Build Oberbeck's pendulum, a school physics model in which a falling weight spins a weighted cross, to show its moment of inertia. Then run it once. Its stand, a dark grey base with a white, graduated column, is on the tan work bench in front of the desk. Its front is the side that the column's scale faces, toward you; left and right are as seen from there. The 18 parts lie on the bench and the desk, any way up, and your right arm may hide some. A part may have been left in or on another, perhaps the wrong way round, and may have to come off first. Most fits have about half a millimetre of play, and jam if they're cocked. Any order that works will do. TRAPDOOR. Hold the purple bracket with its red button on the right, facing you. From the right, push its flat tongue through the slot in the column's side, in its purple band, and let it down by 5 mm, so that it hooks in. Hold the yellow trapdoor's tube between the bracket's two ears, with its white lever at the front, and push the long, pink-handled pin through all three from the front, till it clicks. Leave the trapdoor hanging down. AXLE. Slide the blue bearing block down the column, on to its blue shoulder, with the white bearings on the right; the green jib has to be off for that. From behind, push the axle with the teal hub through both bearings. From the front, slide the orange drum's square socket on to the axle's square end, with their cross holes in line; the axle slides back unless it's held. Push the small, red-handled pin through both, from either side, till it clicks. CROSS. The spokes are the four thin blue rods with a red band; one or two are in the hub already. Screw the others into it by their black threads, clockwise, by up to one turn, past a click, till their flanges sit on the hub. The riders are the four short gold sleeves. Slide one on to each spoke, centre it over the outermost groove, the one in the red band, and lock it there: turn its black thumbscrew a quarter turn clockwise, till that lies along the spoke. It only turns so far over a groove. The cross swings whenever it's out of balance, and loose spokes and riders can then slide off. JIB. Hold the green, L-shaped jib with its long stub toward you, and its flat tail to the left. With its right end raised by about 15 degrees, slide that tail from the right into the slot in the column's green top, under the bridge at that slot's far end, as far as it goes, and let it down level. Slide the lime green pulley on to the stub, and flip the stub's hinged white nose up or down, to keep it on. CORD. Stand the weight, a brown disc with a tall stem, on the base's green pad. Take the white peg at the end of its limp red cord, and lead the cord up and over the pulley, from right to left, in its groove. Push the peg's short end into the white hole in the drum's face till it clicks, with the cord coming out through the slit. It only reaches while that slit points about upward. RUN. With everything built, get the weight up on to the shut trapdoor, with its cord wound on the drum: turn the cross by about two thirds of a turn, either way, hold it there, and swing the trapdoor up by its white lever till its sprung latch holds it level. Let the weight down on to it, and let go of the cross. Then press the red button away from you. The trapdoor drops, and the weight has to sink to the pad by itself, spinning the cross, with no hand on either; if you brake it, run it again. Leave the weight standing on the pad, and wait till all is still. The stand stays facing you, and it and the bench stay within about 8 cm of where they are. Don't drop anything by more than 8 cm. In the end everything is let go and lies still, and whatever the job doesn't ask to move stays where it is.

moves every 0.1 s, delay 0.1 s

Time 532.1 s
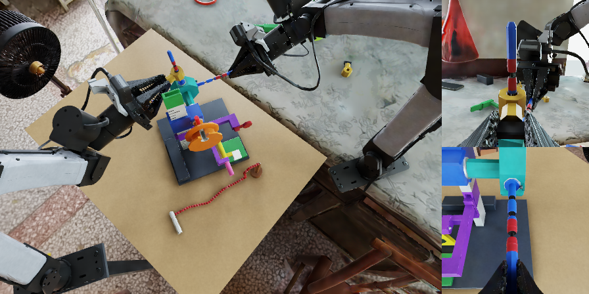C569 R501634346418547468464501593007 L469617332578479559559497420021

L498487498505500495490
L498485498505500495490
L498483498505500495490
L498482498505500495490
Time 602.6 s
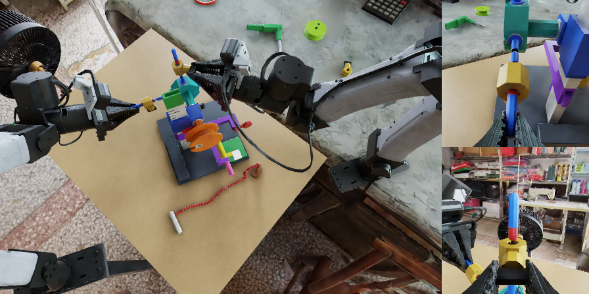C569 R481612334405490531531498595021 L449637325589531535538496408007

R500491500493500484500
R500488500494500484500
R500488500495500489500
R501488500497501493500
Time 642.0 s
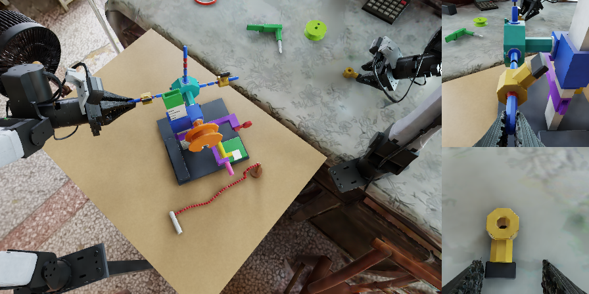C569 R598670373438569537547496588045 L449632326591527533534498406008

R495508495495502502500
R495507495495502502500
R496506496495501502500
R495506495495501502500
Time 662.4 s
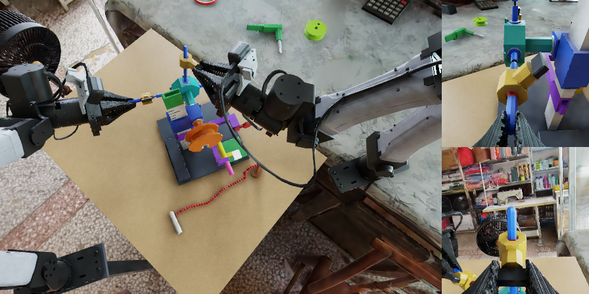C569 R485609334418485555554515583021 L449632326591527532534498406008

R497504501504500499500
R497504501503500499500
R498504500
R498504500
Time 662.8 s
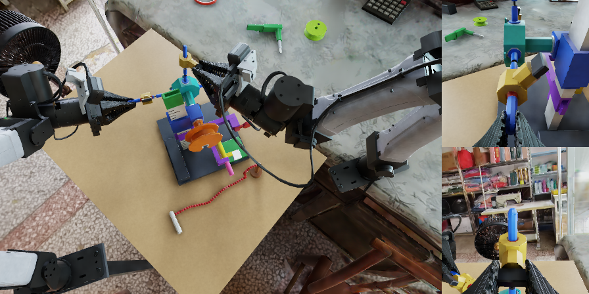C569 R484609334419483556554513583021 L449632326591527532534498406008

R498504499
R498504499
R498504498
R498504499
R498504499
R498504499
R498504499
R498504499
R498504499
R498504498
R499504499
R499504499
R499504499
R499503499
R499503500
R499503500
R499503500
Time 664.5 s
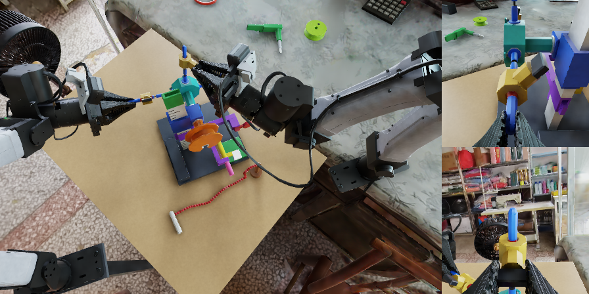C569 R484609334419483555554512583021 L449632326590527532534498406008

R499503499
R499503500
R500500500499500498490
R501497501499500497490
R500497500498499496490
R501495500497499496490
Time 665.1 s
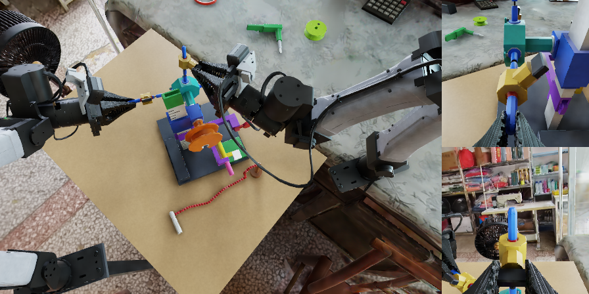C569 R483613334417489555554509583020 L449632326590528532534498406008

R502484499
R504472500499500508490
R504469501500501510490
R504469501500501510490
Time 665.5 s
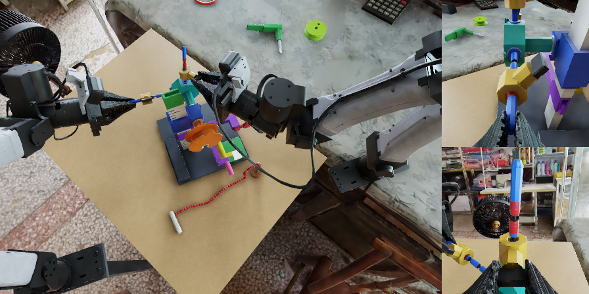C569 R483617333416496554554507584020 L449632326590528532534498406008

R504470501500501510490
R504470501500501510490
R504470501500501510490
R504470501500501510490
R504470501500501510490
R504471501500501510490
R504471501501501510490
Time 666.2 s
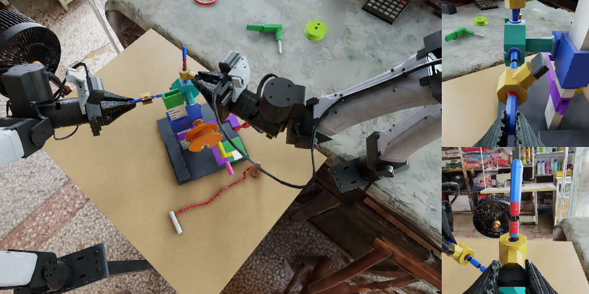C569 R483617333416496554554507584020 L449632326590528533534498406008

R504471501501501510490
R504471501501501510490
R504472501501501510490
R503478501504502513490
R503484500507502516490
R503486500507502516490
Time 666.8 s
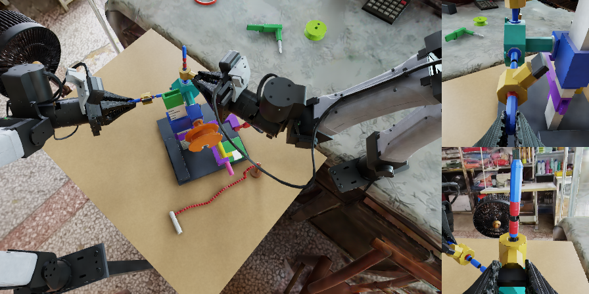C569 R483616333416492554553509584020 L449632326590528533534498406008

R504492501507502513490
R505489501506502512490
R505485501505502511490
R505485501504502509490
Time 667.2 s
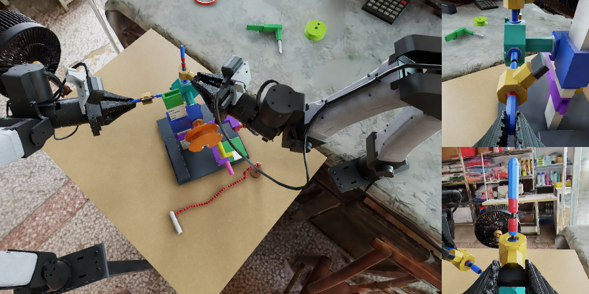C569 R483618333417487554553510584020 L449632326590528533534498406008

R505484501504502508490
R505484502504502507490
R505484502503502506490
R505483502503502505490
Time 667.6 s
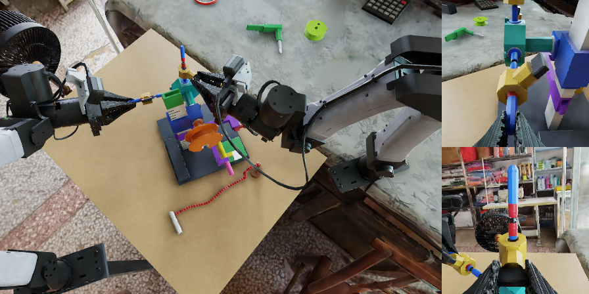C569 R483617333417485554553510584020 L449632326590528533534498406008

R505482501502502505490
R505480501502502504490
R505479501502502504490
R505477502502502504490
R505478502501501504490
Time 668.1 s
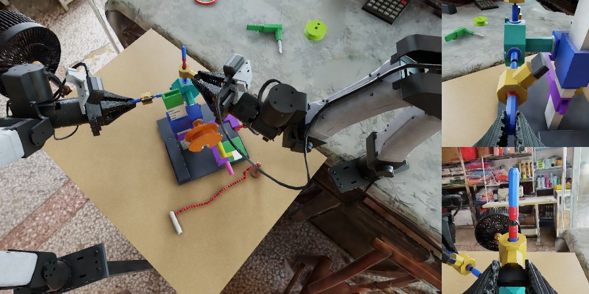C569 R483616333417486554553510584020 L449632326590528533534498406008

R504478502501501503490
R503478501501501504490
R502478501501501504490
R502478502501501505490
